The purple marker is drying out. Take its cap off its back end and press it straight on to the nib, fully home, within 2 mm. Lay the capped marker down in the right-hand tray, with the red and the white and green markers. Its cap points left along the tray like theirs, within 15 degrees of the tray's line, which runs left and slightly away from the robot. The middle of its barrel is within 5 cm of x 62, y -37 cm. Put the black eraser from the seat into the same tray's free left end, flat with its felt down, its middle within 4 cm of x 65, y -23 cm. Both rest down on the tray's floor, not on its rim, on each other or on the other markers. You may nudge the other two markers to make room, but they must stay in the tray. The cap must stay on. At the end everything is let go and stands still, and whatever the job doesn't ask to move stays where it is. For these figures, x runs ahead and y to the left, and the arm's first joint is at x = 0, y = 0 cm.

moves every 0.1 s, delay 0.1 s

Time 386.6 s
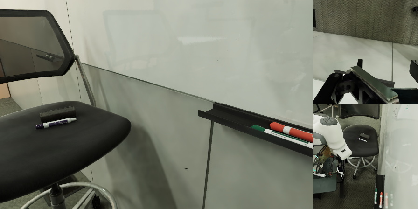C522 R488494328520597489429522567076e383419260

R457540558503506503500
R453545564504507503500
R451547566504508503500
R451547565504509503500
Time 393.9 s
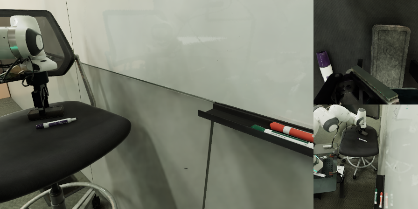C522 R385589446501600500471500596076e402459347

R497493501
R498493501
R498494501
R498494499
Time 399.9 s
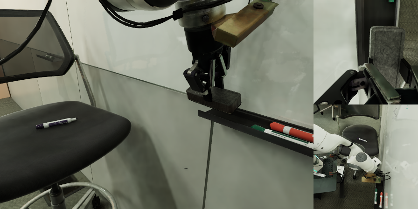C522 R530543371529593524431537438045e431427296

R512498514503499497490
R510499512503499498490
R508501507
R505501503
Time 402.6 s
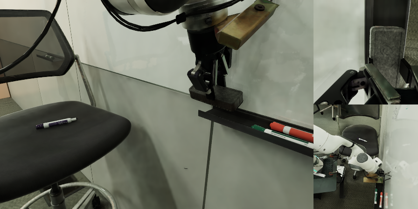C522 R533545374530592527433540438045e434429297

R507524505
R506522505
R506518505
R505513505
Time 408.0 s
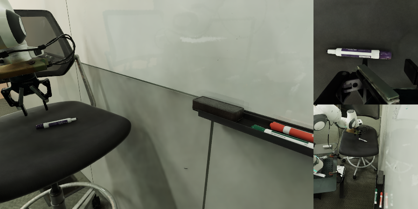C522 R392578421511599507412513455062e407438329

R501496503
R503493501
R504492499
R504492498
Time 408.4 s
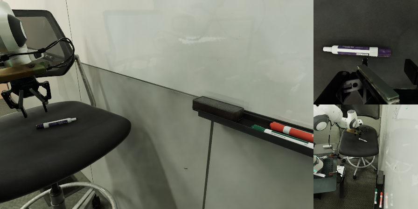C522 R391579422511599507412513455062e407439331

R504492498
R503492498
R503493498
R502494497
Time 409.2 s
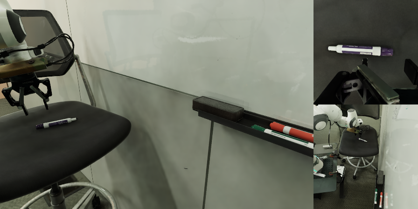C522 R392577422513599506412514455062e407438330

R499501496
R500501497
hold
hold
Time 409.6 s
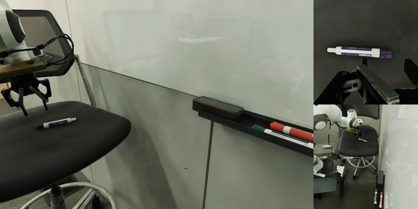C522 R392577421513599506412514455062e407438330

hold
hold
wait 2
R499505502501501500460
R498508503501501500460
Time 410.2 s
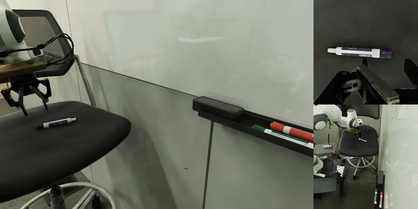C522 R393577421513599505412514455054e407438329

R498513504501501500460
R497518505501501500460
R496523506501501500460
R495525508501501500470
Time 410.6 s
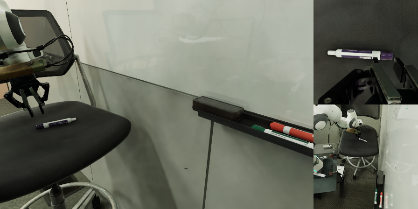C522 R393579420514599505411515456021e406439330

R495525508501501500479
R495522508501501500488
R496519509
R497517508
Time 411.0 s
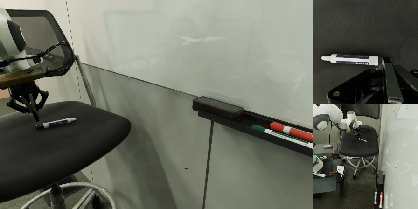C522 R393584419515599505411516457000e406440332

R497513509
R497511509
R497509510
R497508510
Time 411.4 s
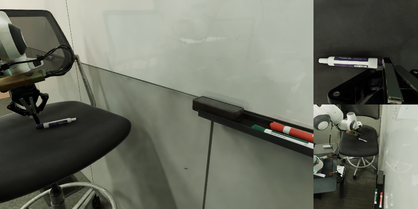C522 R393586419515599505411516458000e406442334

R497508510
R497508510
R497507508
R498506506
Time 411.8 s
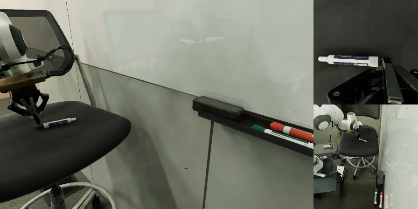C522 R392587421515599506411516457000e406443335

R499503504
hold
hold
R500498499
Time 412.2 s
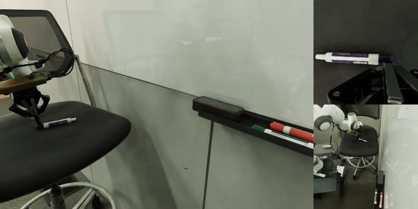C522 R392588422514599506411516458000e406444336

R500498498
R500498498
R501498498
R501498498
R501498498
R501498498
R501498498
R501498498
R501498498
R501499498
R501499497
R501499497
R500500497
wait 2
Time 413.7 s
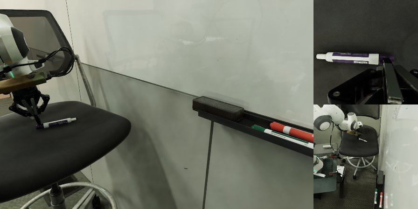C522 R392588421515599506411516457000e406443335

hold
R500502501
R500505501
R500507501
R500510502
R499515501
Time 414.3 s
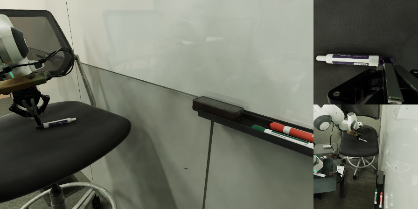C522 R393588421515599506411516458000e406443335

R498520501
R497522501
R497523500
R497523500
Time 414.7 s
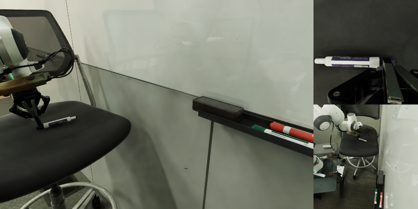C522 R393589421516598507411517458000e405444336

R497522499
R497522499
R497522498
R497522498
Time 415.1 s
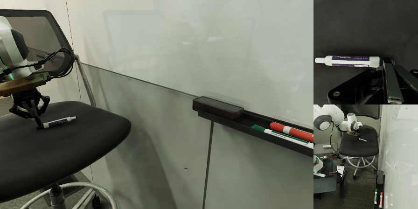C522 R393589421516598507411518458000e405444336

R497522498
R497522498
R497522498
R497522498499500502540
R497522498499500502540
R497522497499500502537
R497523496498500502528
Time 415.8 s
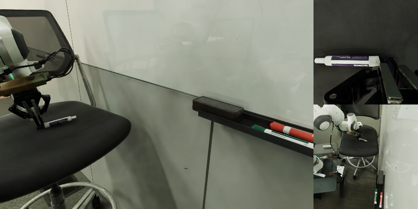C522 R393588422516598508411518458025e405444336

R497522495498500502519
R493523494497500502510
R491517494497499502500
R492512495498499502500
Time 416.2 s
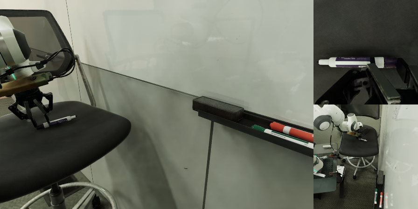C522 R394589422516598509411518458040e405444336

R493499495498500502500
R494487496498500502500
R494486496498514504500
R495487496499527505500
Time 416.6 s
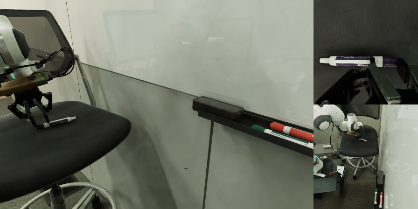C522 R393586422515598508408517464040e405443335

R497492496499543507500
R497496496499552507500
R497499497499558508500
R498500499500560507500
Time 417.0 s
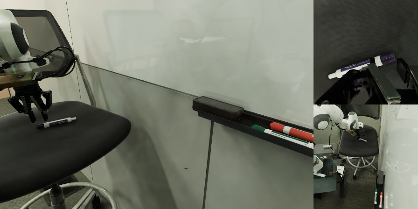C522 R393585421510599503402510514040e404441334

R498500501500559507500
R497501502500556506500
R496501502499550506500
R496501502499545505500
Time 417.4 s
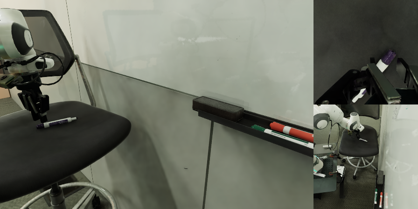C522 R394585421506600501420504560040e403441334

R495505503499536505500
R496508503499530504500
R495514503500523504500
R495520504500519503500
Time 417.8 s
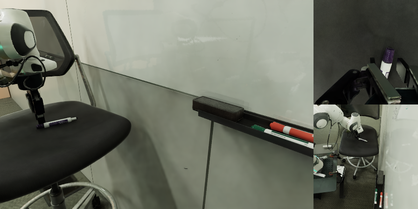C522 R394585420503600500444502583040e402442334

R494523504500515503500
R493524504500512503500
R493519504500508503500
R493514505500505503500
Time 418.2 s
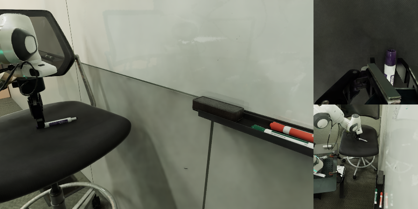C522 R394589420502600500456501590040e402443335

R494510506500503503500
R494508506
R494508506
R494508506
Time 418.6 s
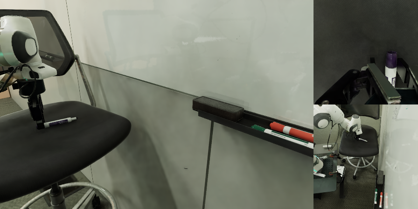C522 R394590420501600500457501590040e402444336

R495508506
R496507505
R498504504
R499502502
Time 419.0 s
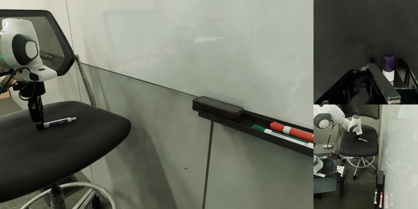C522 R393592421500600500458500591040e402445337

hold
hold
R501498499
R501498499
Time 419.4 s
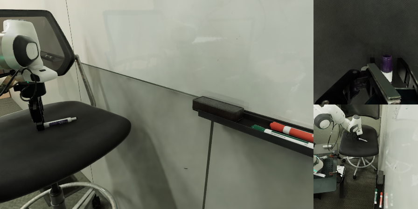C522 R393592422499600500458500591040e402446338

R501498498
R501498498
R501498498
R501498498
R501498498
R501498498
R501498498
R501498498
R500499498
R500499498
R500500498
R500500498
R500494498
R500487499
R500480500499493499500
R500476499499485498500
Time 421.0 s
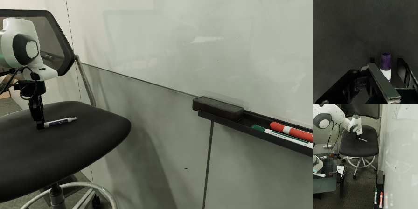C522 R393589422500600501456499590040e402444336

R499479498498468496500
R498483497497454494500
R499488497497443493500
R500491497497437492500
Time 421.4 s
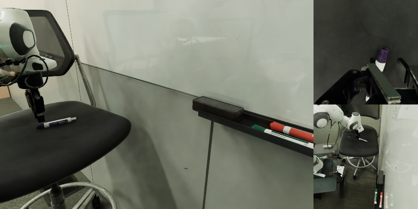C522 R392583422504600500425503566040e402441334

R502491498497435492500
R503491498497435492500
R503491499497439492500
R503491499497444493500
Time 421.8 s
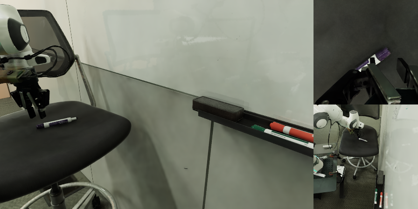C522 R392581422511599503401511499040e403440333

R503492500498454494500
R503493500498461495500
R503494501499472496500
R502495501500480497500
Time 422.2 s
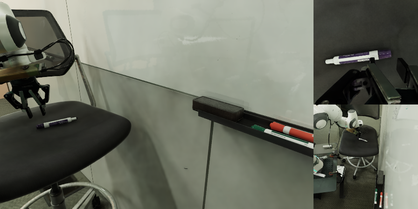C522 R392580422513599505408514463040e404439331

R501496502501488498500
R501497503501493498500
R501497503501496499500
R501497504501497499500
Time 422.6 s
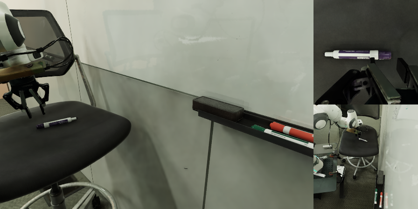C522 R392579421514599505411515456040e405439331

R501498504
R502498504
R502498503
R501499503
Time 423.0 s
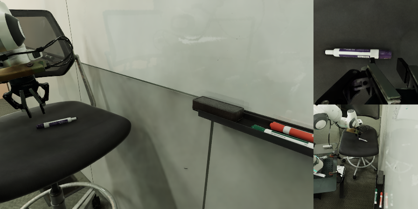C522 R392579422514599506412515454040e405439331

R500499502
hold
hold
hold
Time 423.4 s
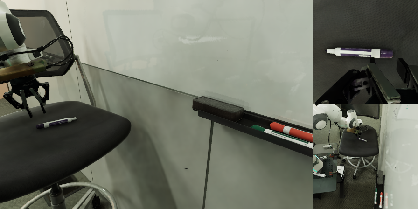C522 R392579422514599507413516454040e405439331

hold
R500505502500501500460
R500509502500501500460
R499515503500500499463
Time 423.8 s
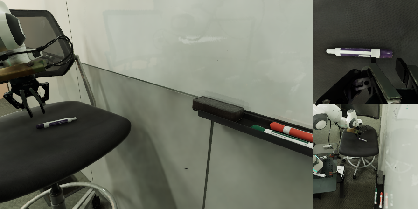C522 R392579422514599507412516455027e406439331

R498521504500500500473
R498524504500500500482
R498525505501500500491
R498522505
